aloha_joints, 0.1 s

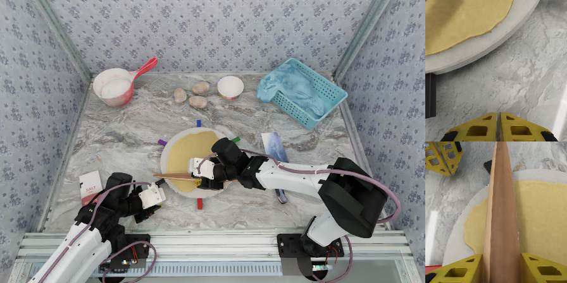R joints 52 91 46 0 -21 -31, 202 49 83, 12 73 -67, 99 -3 15, 27. L joints -20 29 9 -36 25 43, 137 186 28, 36 -55 -75, -91 -40 -14, 0. Camera -113 -3 857, 50 0 -86, 0 -100 -1
[-0.355, 0.499, 0.161, -0.629, 0.429, 0.754, 0.00, 0.907, 1.587, 0.804, -0.005, -0.364, -0.549, 0.29]

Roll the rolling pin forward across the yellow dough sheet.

[-0.355, 0.499, 0.161, -0.629, 0.429, 0.754, 0.00, 0.880, 1.665, 0.848, -0.049, -0.425, -0.579, 0.18]
